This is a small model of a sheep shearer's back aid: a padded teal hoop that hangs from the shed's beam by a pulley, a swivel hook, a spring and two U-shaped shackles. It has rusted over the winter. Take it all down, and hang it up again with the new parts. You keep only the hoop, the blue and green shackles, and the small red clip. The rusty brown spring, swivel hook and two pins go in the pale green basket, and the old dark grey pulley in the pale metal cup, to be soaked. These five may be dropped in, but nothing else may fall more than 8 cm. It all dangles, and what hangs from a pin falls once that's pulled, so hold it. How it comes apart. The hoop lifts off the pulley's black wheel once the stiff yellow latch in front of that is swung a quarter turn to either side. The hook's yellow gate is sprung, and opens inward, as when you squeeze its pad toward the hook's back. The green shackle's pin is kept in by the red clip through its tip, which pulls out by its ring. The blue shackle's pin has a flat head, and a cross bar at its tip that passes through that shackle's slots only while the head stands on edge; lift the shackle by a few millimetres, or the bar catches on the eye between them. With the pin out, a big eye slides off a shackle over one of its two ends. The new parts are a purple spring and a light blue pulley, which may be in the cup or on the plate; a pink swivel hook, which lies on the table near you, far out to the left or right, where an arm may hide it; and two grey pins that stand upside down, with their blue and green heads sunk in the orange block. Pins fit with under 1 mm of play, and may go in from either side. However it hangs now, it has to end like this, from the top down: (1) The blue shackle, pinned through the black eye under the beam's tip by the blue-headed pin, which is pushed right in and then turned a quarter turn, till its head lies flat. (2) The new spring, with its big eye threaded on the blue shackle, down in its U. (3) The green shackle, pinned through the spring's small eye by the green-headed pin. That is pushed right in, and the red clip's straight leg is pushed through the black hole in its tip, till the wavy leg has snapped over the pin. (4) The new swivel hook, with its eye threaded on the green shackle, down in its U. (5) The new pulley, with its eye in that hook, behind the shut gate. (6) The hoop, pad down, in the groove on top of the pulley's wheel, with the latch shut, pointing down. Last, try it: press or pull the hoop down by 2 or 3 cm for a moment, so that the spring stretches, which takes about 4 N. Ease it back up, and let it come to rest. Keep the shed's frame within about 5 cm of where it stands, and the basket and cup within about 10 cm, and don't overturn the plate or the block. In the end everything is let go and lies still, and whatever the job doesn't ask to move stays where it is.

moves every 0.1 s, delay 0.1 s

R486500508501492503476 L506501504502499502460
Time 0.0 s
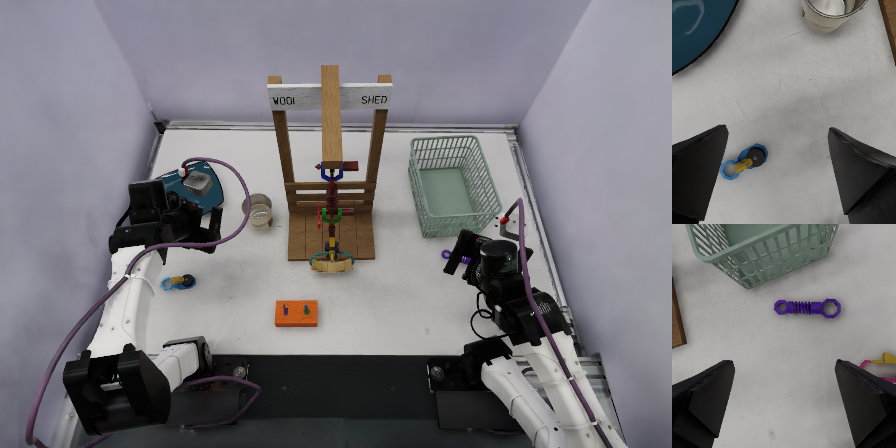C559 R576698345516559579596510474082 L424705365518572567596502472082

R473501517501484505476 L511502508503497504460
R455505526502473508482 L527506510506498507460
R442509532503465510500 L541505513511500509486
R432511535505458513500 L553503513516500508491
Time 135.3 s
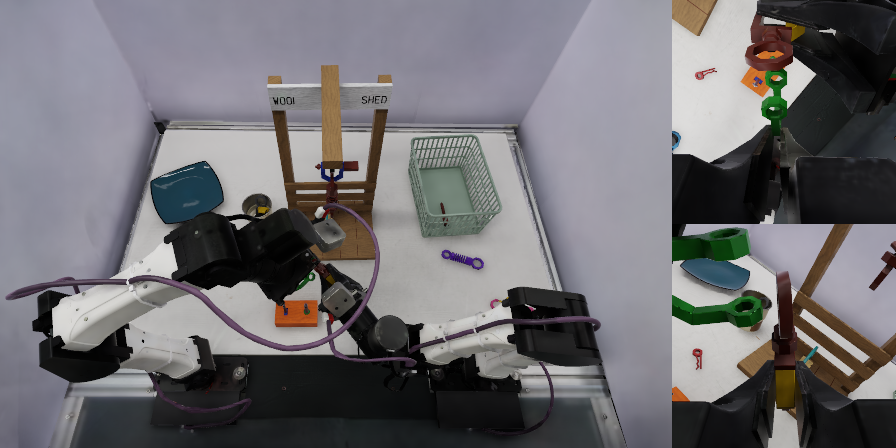C559 R495687333442488581577458549011 L481676319539587532563500422005

L497504500
L498503501
L499502502
L499502503
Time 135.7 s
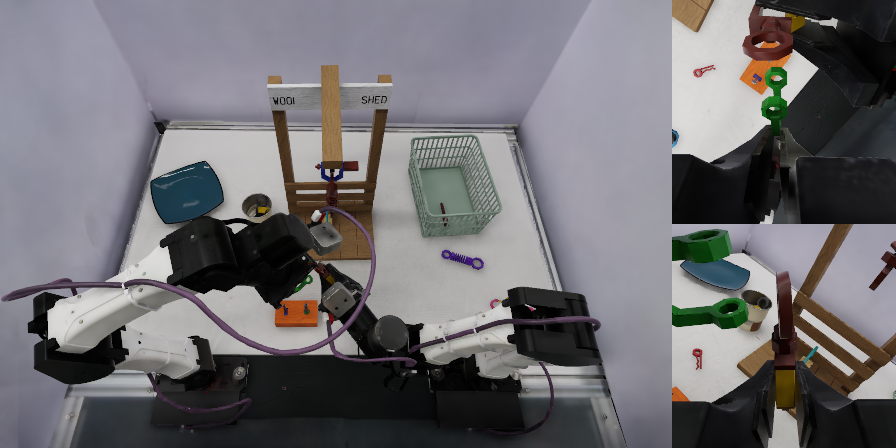C559 R495687333442488581577458549011 L480677318539587532563500422005

L499502503
L499502503
L499501502
hold
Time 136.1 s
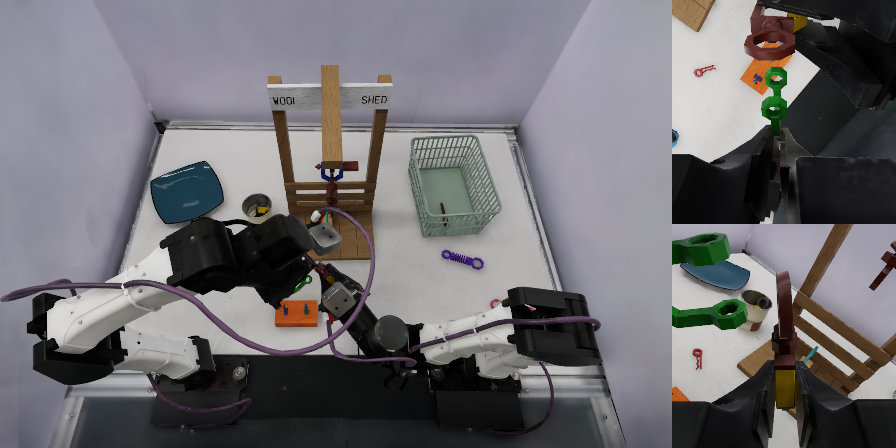C559 R495687333442488581577458549011 L480677318539586533564501423005

hold
hold
hold
hold
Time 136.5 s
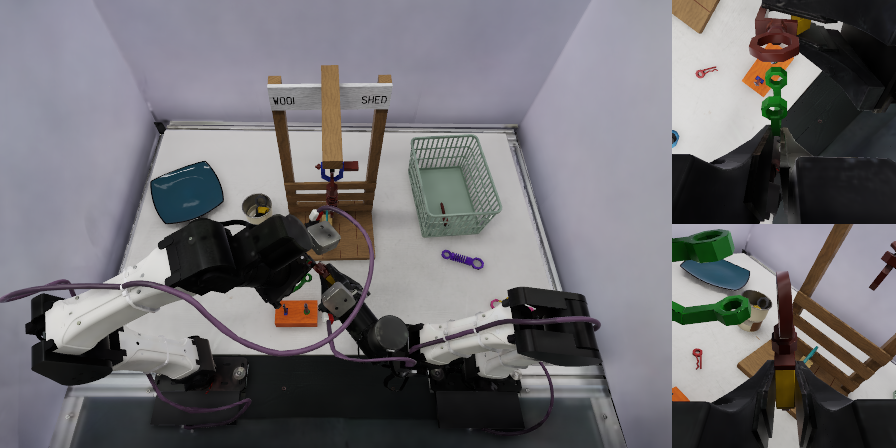C559 R495687333442488581577458549011 L480677319539586534565501424005

hold
R504506508500502496490
R508512517499504493490
R518518533497509492490
R525521544496511492490 L501500499
R534520554494513495490 L497510501497500503495
R539519558492513497490 L492520503495499505495
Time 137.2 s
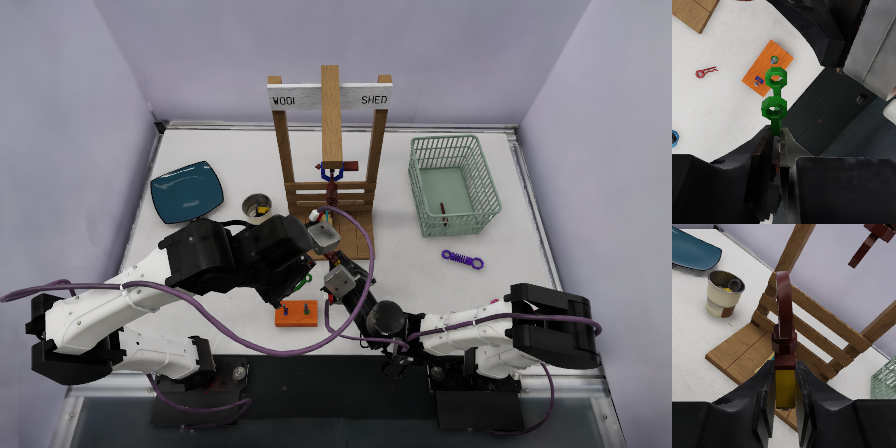C559 R503691347455494589580453537011 L480677319539586534564501423005

R543515560491513501490 L482538507491496509495
R544510558490513504490 L475549509489494511495
R544503556491511507490 L468559510486492512495
R543497556491510509490 L465564509485492511495
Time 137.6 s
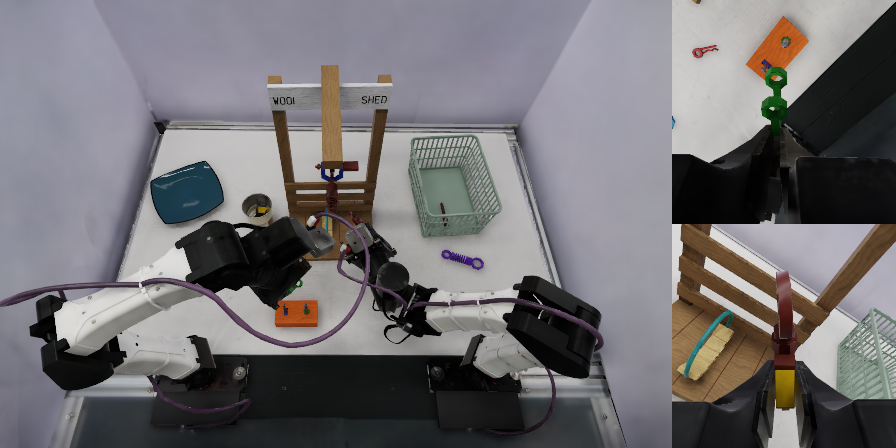C559 R520697368476504597586454523011 L472692321524593528571503429005

R543492556492509511490 L462567507484491510495
R543491555492508511490 L461568506484490509495
R545493552491506513490 L464562503485491506495
R546498551489505513490 L467557502487491504495
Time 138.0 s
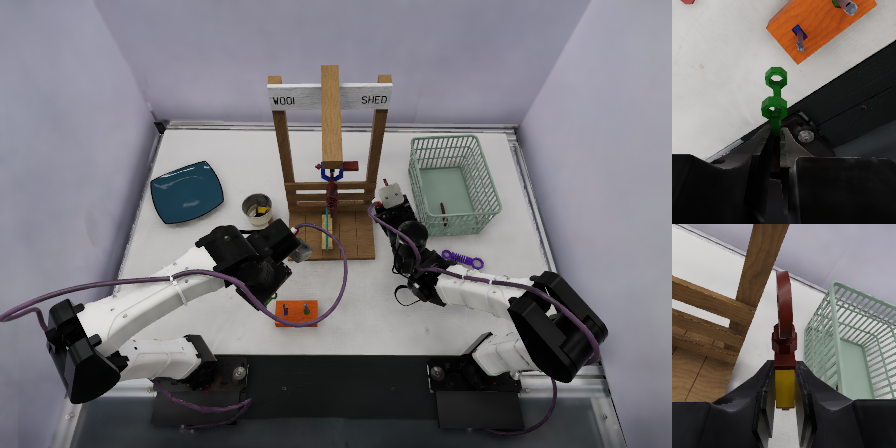C559 R539695387492510599592463511011 L458715323506599514580504440005

R549503548488504516490 L473548500489493502495
R550506546487503518490 L477543499491494501495
R548505540488502519490 L485534498493496500495
R544502537490501520490 L490527498494498499495
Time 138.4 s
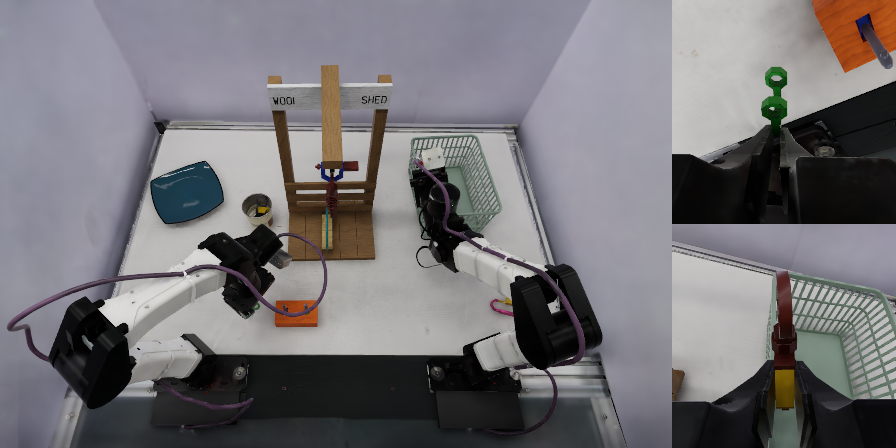C559 R558696402502519598597474503011 L449728322501600506586503448005

R535501529492500518490 L496519498496500499495
R528500523494499517490 L499514498496501498495
R518500514496497513490 L500510497496501498495
R510498510497497511490 L500509496496501499495
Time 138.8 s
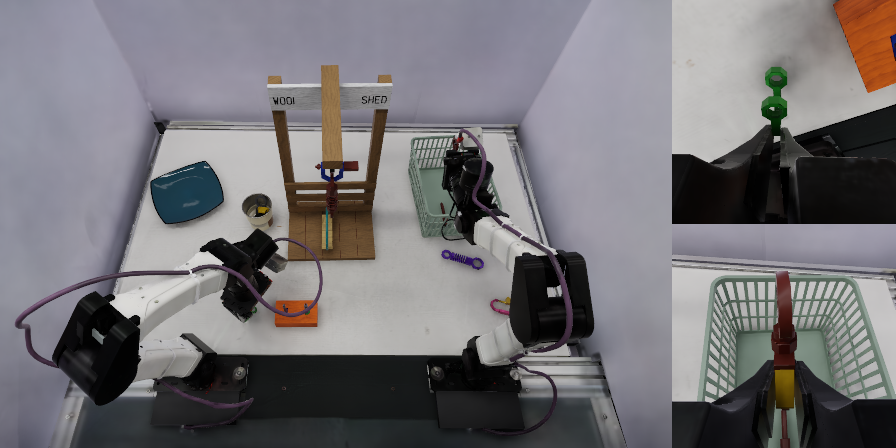C559 R576697412506528596599490497011 L447734323501600506586502450005

R501495506499496507490 L499507495495501499495
R494493505501496505490 L498506493495501500495
R493492504502497504490 L498504493495501500495
R494492503502497503490 L498502493495501500495
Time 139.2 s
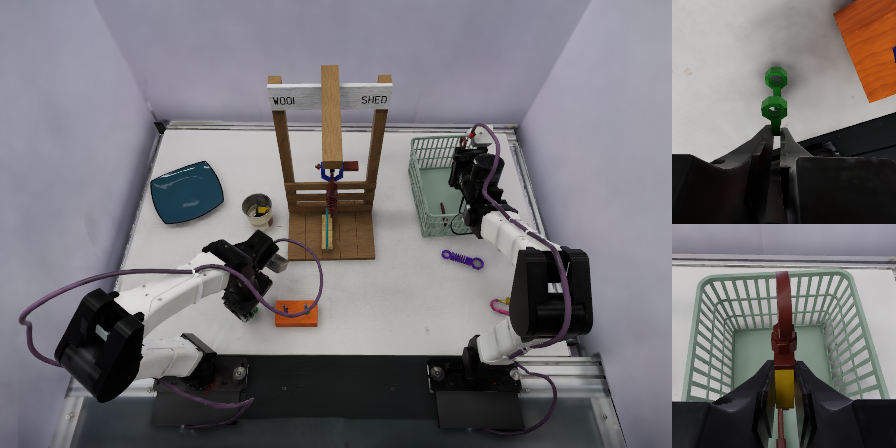C559 R578698412503531595600495498011 L448736323501600506586502450005

R495492503502498503490 L498502493495501500495
R495492503502498502490 L498501493495501500495
R496492503502499502490 L498501493495501500495
R497493503 L498501493496500500495
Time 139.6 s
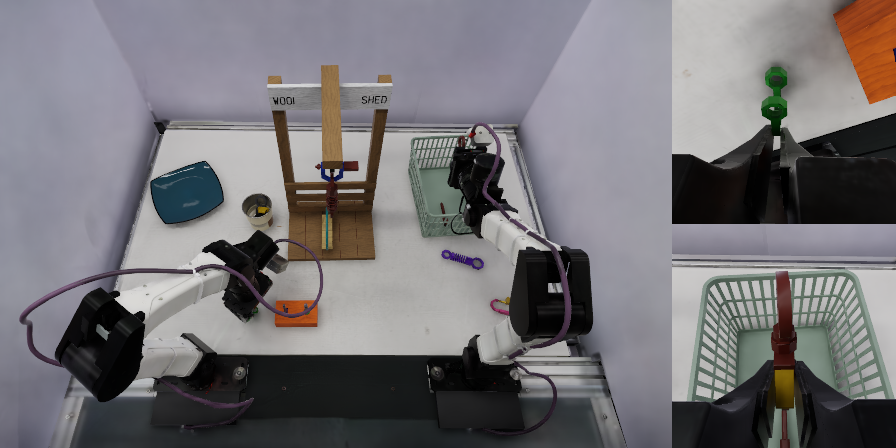C559 R577697413502530595600496500011 L448736323501600505586502449005

R498495502 L498500494496500500495
R499498501 L497500495
L497500496
L498500497
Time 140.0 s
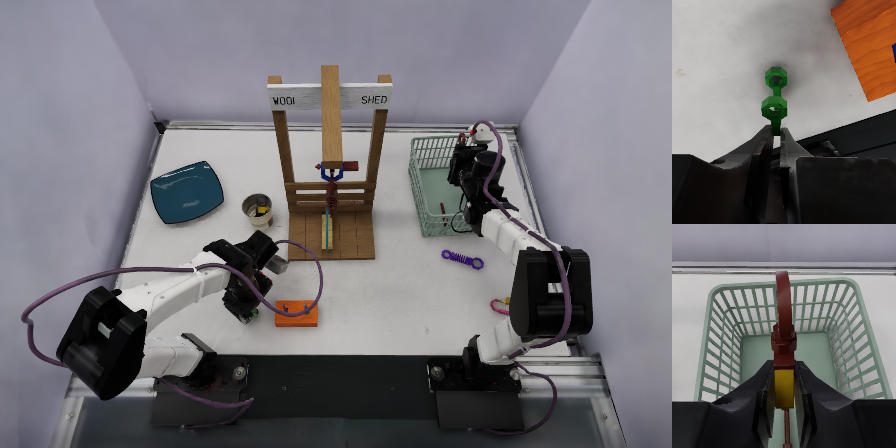C559 R577696413501529596600497500011 L448736322502600502586500449005

L499499498
hold
hold
hold
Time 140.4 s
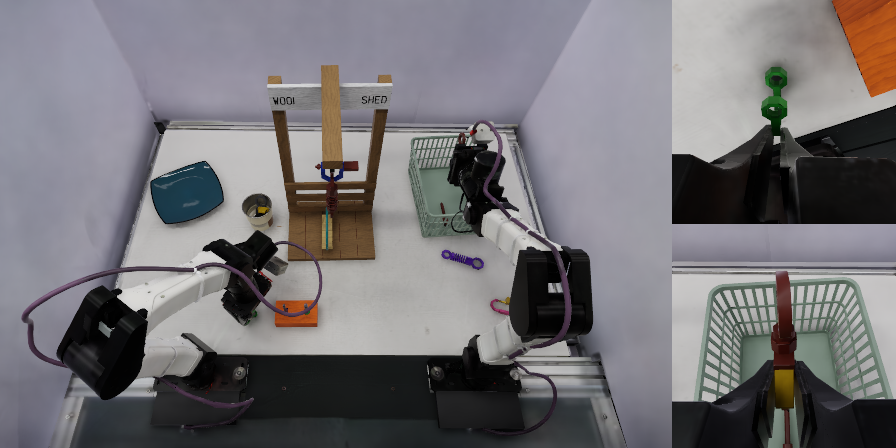C559 R577696413501529596600497500011 L447736321501600501586500449005

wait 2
R499510501502500500490 L500500501501500500521
R500519502503500500490 L500500501501500500521
R500530502503500500490 L500499500500500500519
R500540499 L499499499
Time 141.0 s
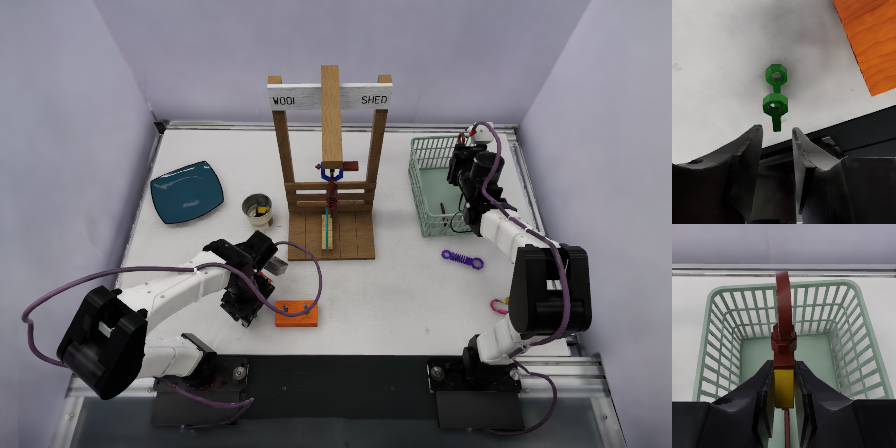C559 R577700414501528596600497500011 L447736321501600501586500449025

R500545496501500500490 L499495499
R500544496500500500490 L499490499
R500528496 L499485499
R500512498 L501481501
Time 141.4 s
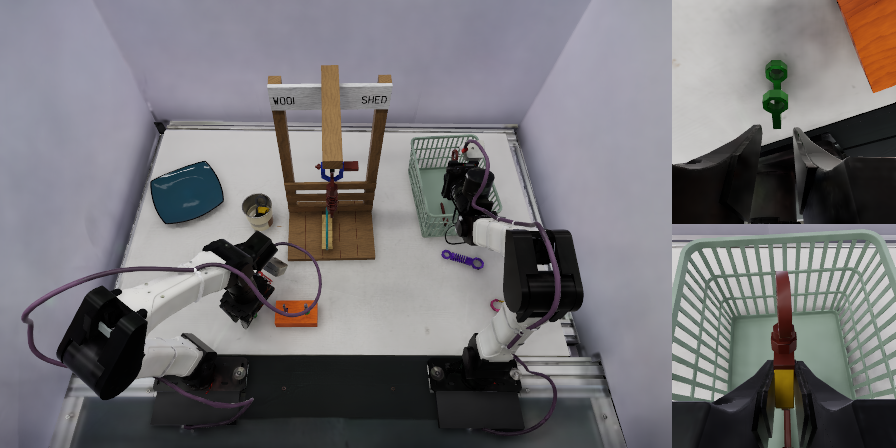C559 R577715413501533594600497500011 L446735320500600499586500449025

R500498498504500500490 L503476504
R500495498504500500490 L504474506
R500498497 L504477506
R500500496 L503481505502500499500
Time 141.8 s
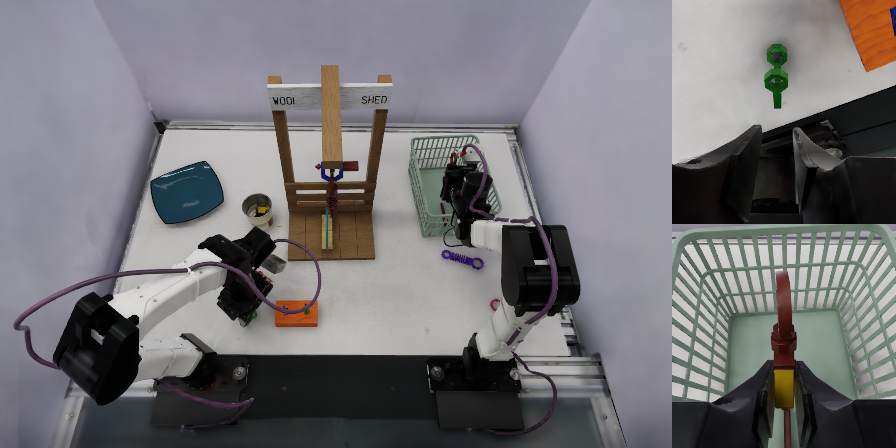C559 R577715414501530595600497500011 L447730321500600500586500449025

R500501496 L502488503
R500500497 L502491503
R499498499 L502493504
R499497500 L503493505503500498500
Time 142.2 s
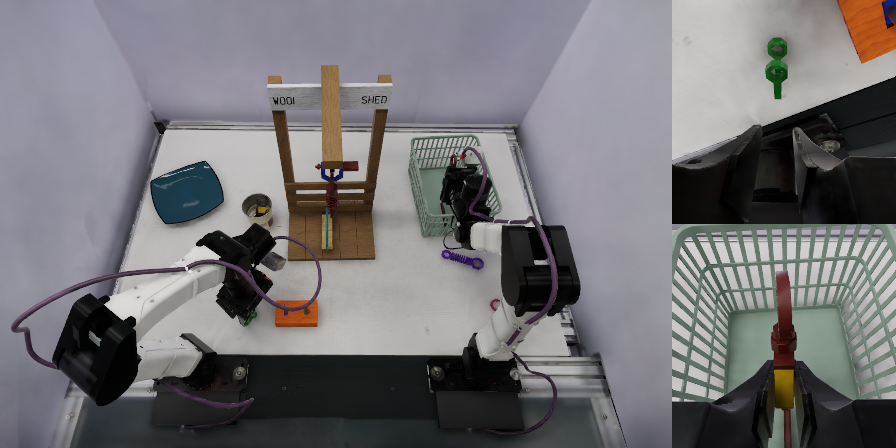C559 R577716413501530595600497500011 L446728320499600499586500449025

R500497500 L503493506503500498500
R500498500 L504493506503500498500
R500498499 L504494505503500498500
L502496504
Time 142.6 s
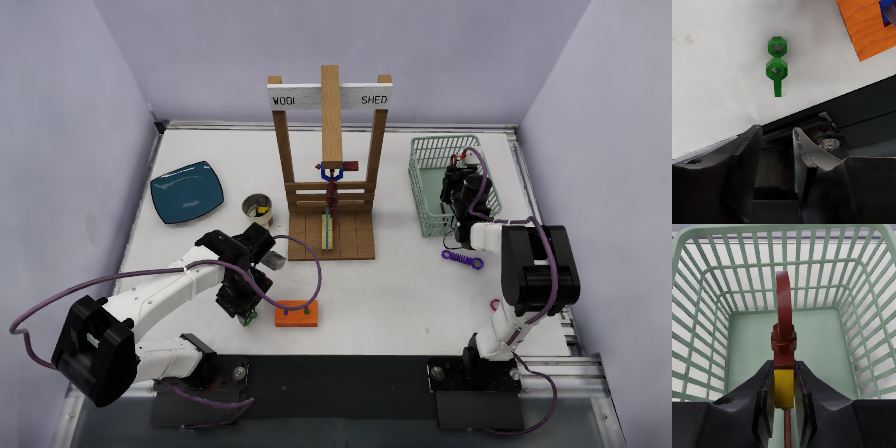C559 R577715413501530595600497500011 L447727321501600501586500449025

L501499501
R500498500
R500498500
hold
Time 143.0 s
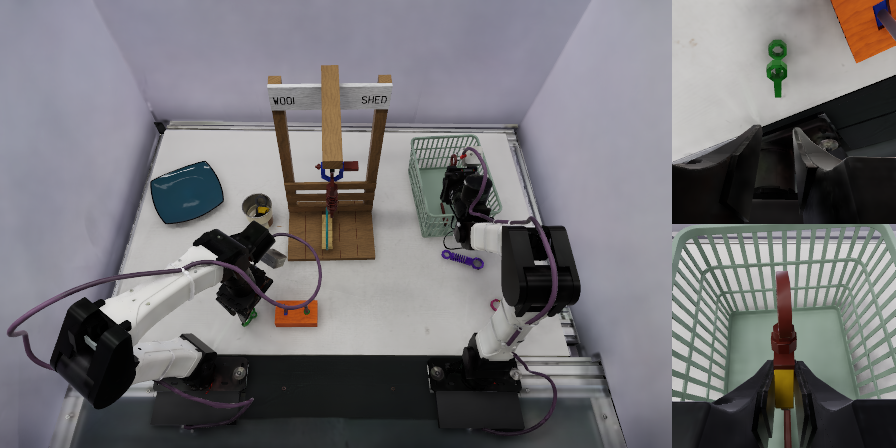C559 R577715413501530596600497500012 L447727322501600502586500449025

hold
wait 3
R500500500500500500520 L510495505501500493500
R500500500500500500520 L521490510502500485500
R500501500500500500518 L536476521506501474500
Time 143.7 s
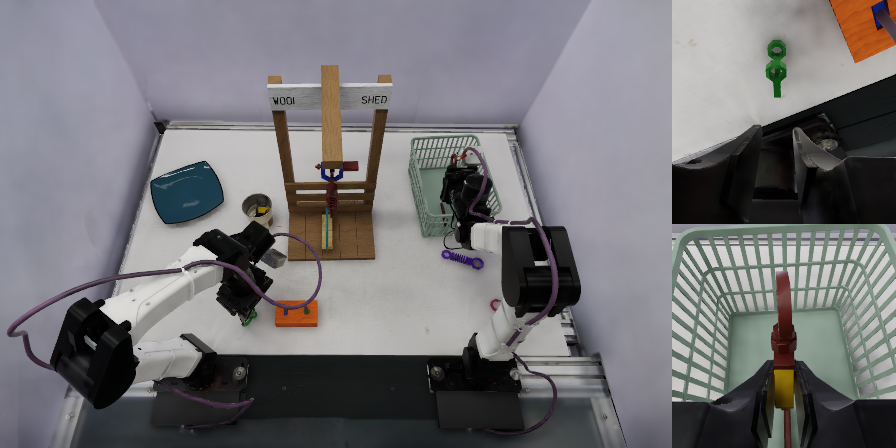C559 R577715413501529596600498500029 L448726322504600501586497450025

R500503499499500500500 L547464531511501465500
R500499497 L555449540516503458500
R500496496498500499500 L560440543518505454500
R500489494 L559431543520508453500
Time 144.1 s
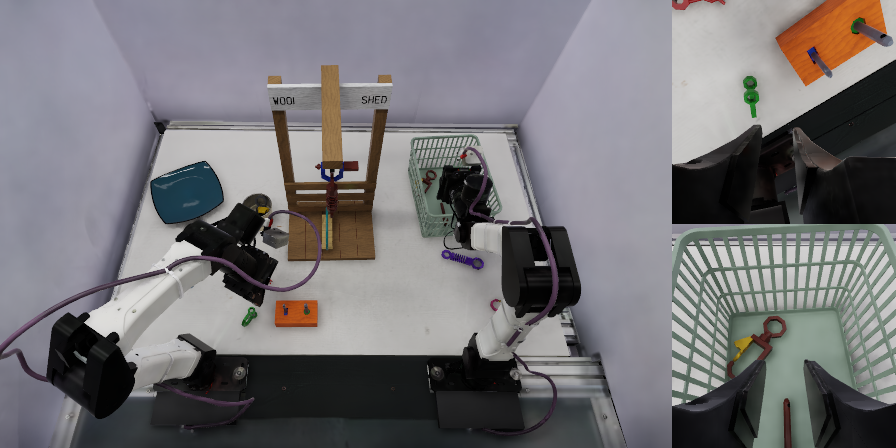C559 R577714413501529596600498500030 L461714331536592513583475450025

R500485492497499498500 L558426542522511453500
R495478489497495496500 L553419540525514454500
R490472488497491494500 L550412538528517455500
R480465487499485489500 L544406535532520458500
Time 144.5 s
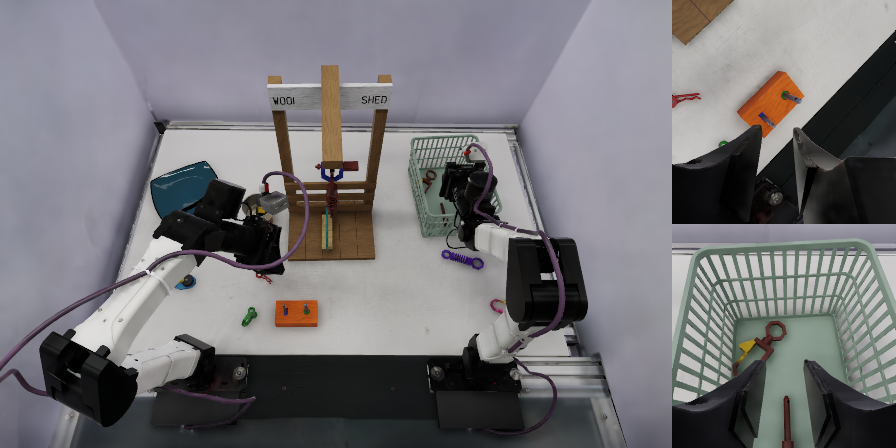C559 R576706410500528596600496501030 L474695343570567525565454439025

R473460486501479485500 L539401531536523460500
R461457484504472481500 L533401526539525464500
R453457481506467477500 L528404522541527467500
R446457477509462475500 L521413518540526473500
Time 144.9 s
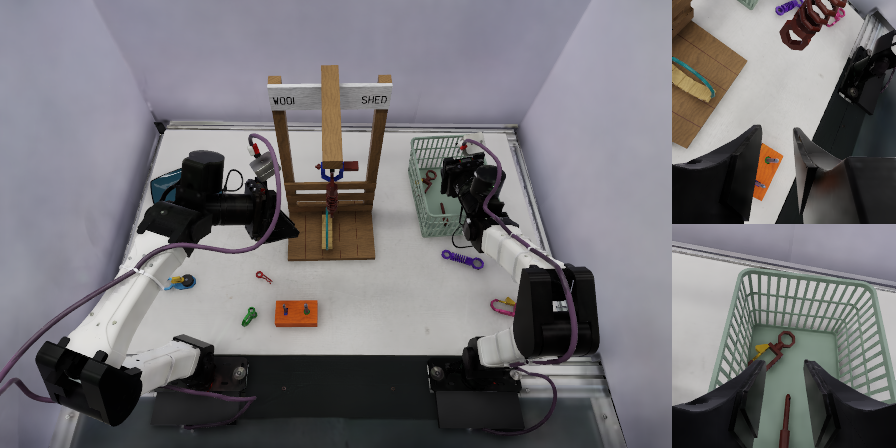C559 R568692405485523596596482520030 L484669352591531526538459417025

R443457474512460473500 L516421514539525477500
R442457470516459473500 L511435508535522483500
R442456467518459473500 L508446504532519486500
R442455464522459474500 L505461501525514491500
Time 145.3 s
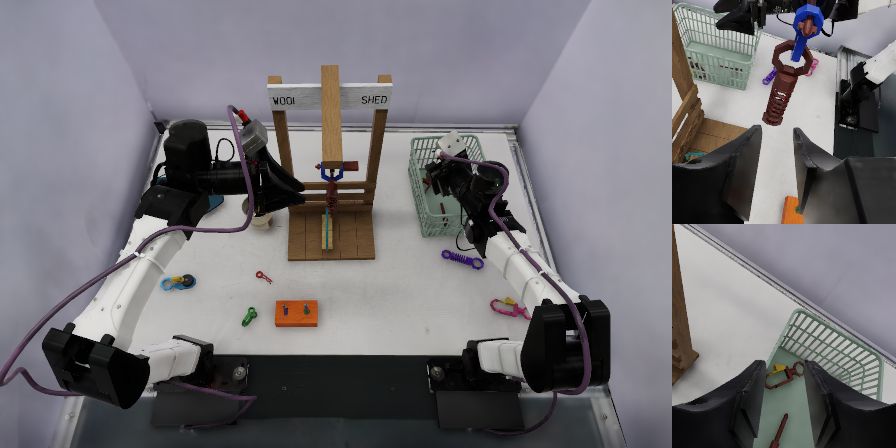C559 R553677396455516588577456547030 L488650357599507513514481403025

R444454462524460475500 L502472500519510493500
R446455459527461476500 L501482500513507496500
R448455457529462477500 L500489501509504497500
R450456456531464479500 L500493502506503498500
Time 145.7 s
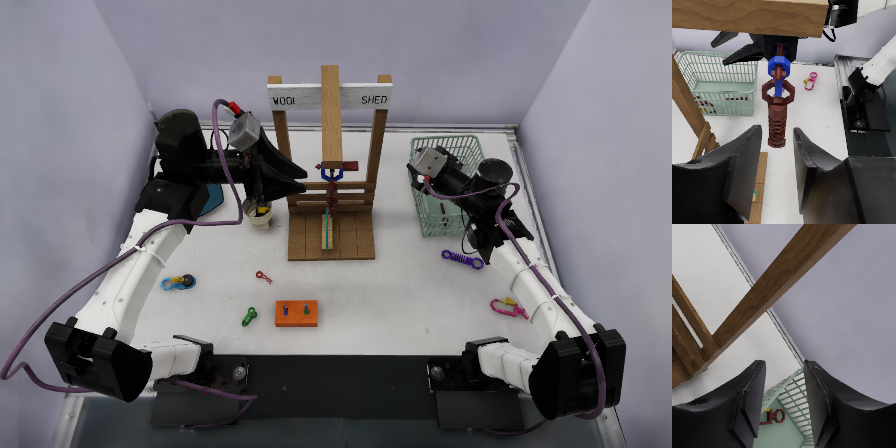C559 R538662384429507570546429553030 L489644356600501506506494400025

R453457454533464481500 L500496503504502499500
R456459452534466483500 L500497503503501499500
R459461451534467484500 L500497503503501499500
R462463453533470487500 L500497503
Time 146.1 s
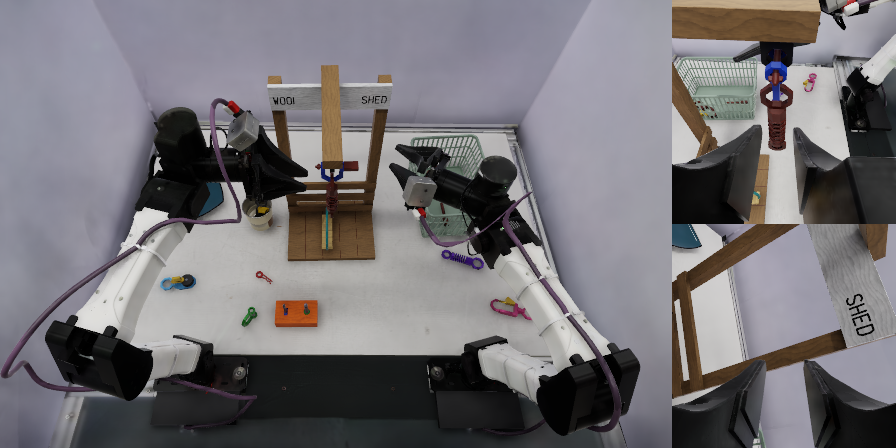C559 R525648371411499545518408535030 L489643357600500505505496400025

R466465455531472489500 L500498502
R473474463526477492500
R478480468521480493500
R484488477515485495500
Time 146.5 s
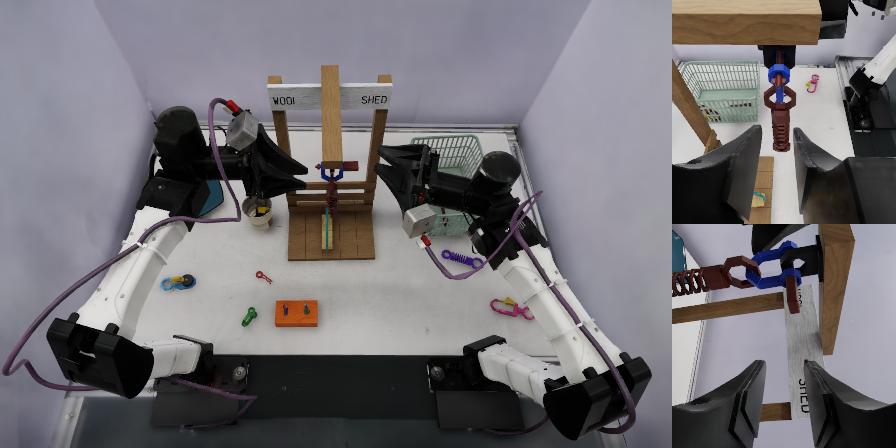C559 R517637358403496522506400508030 L489643357600500504504498400025

R488493483510489496500
R491499491505492497500
R493502496501495497500
R495503499499497497500
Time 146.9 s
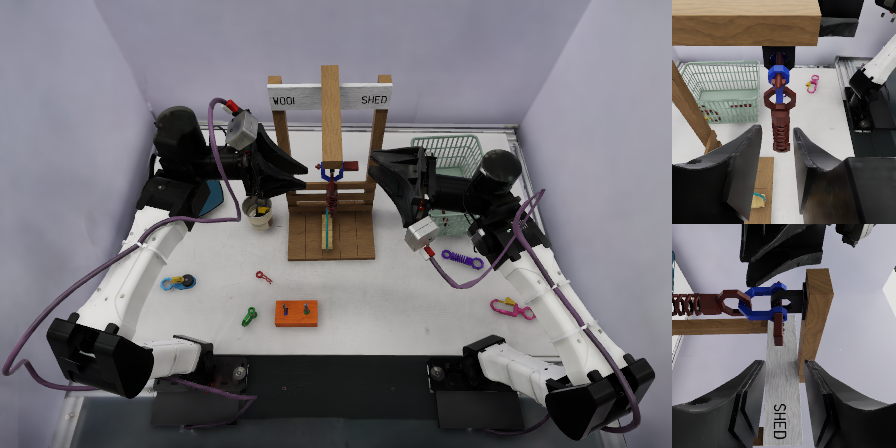C559 R516634354401495514504400498030 L489643357600500504504498400025

R496503500498497497500
R496504501497498497500
R496505502497498498500
R496506503497498498500
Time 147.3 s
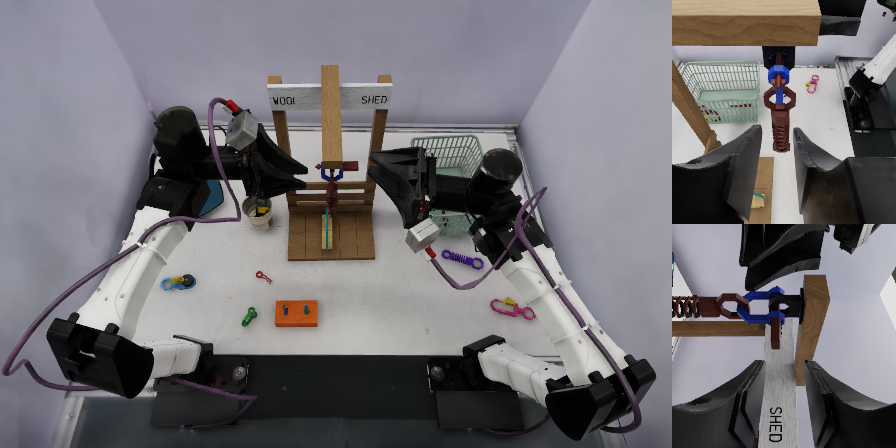C559 R515633353401496513504400496030 L489643357600500504504498400025

R496508504497499498500
R497506503497499499500
hold
R500498499
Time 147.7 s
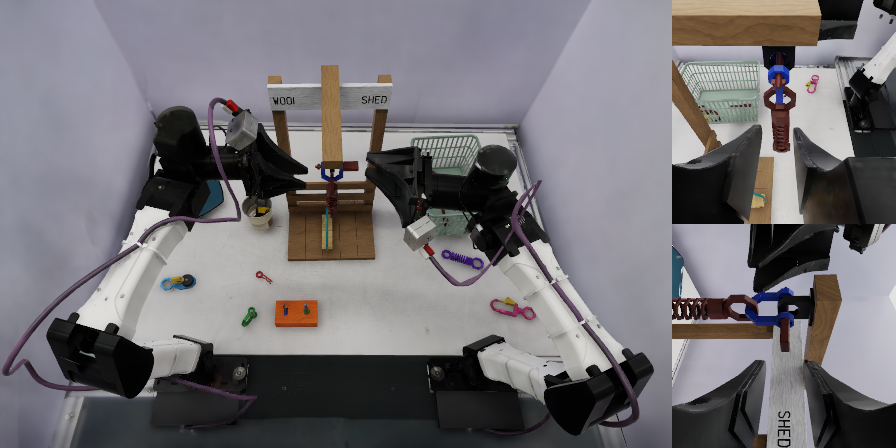C559 R514635355401498512502400500030 L489643357600500504504498400025

R501497499
R501497499
R501497499
R501497500
R501498500
R501498500
R501498500
R501498500
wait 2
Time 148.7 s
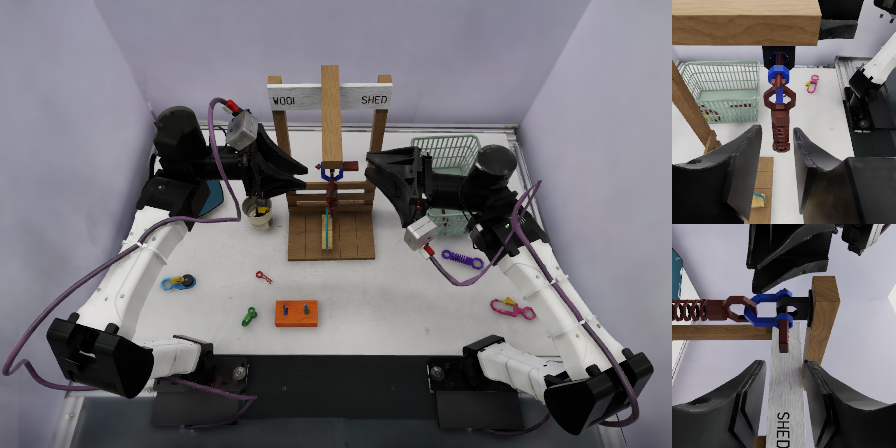C559 R514635354401498511502400499030 L489643357600500504504498400025

hold
hold
R499499499501500500495 L509500501
R499499499501501501495 L517500502500499500500
R496499500 L525501502
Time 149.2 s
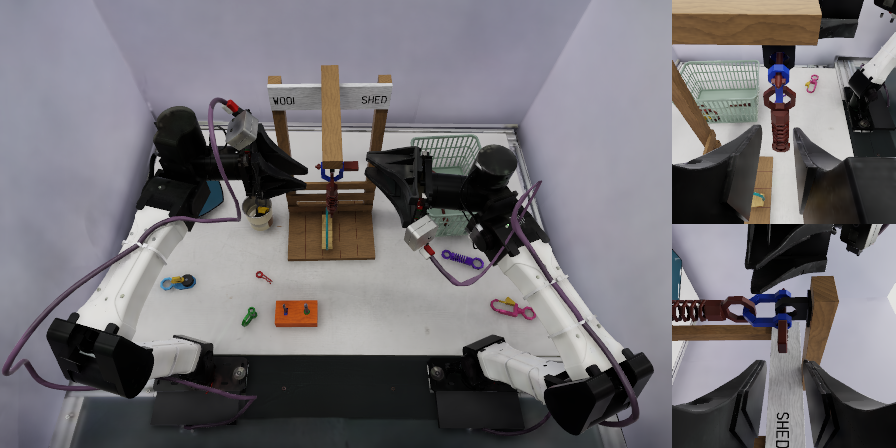C559 R514635354401497511502400499026 L489643357600500505505497400025

R494501501 L531501501500501500500
R488504501 L523501502
R485506504499501501500 L513499503
R483507507 L505498503
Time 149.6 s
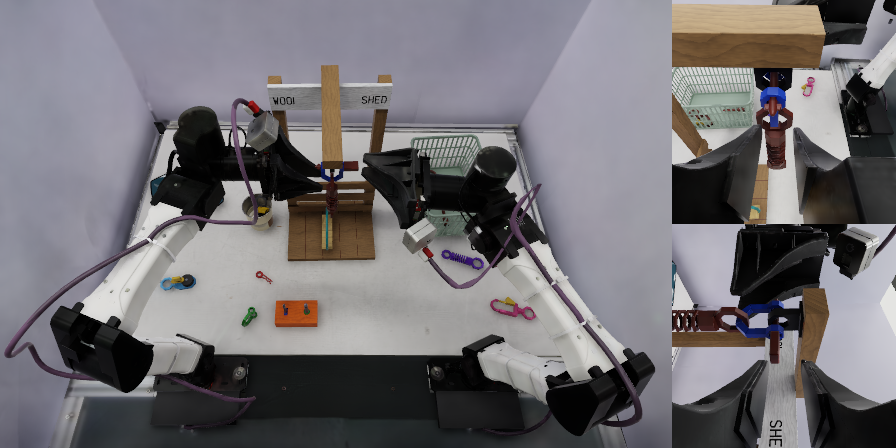C559 R512633352400496508504400497026 L496644357600501503503496400025

R483508510498503500500 L503496501
R486510512497504499500 L503496501
R489509511497504499500 L503496500
R494507511498504499500 L503496500
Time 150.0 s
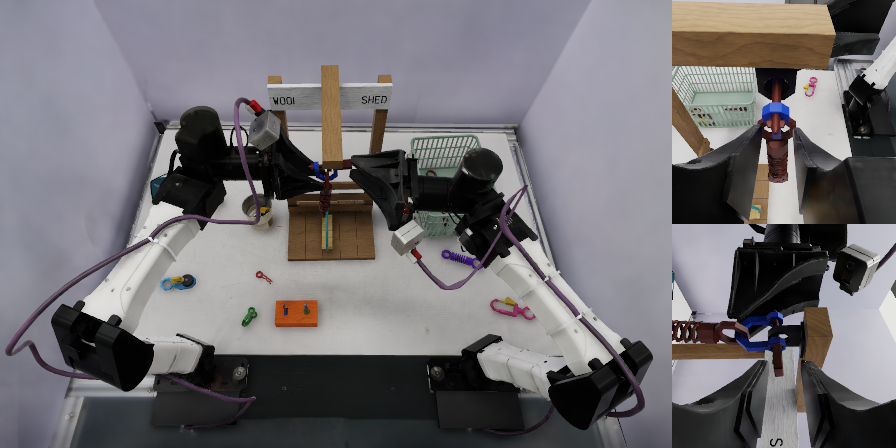C559 R507634352400495507504400498026 L496644358600501504504496400025

R496505510499504499500 L503497499
R498504509499503499500 L502498500
R498504508499503499500
R498503508
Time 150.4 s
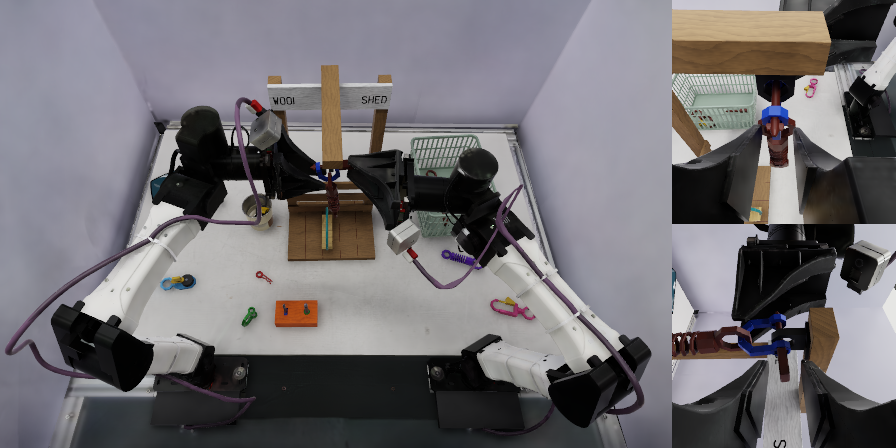C559 R507634352400496508504400498026 L497643357600500504504497400025

R498504508
R498504507
R499504504
R500502502
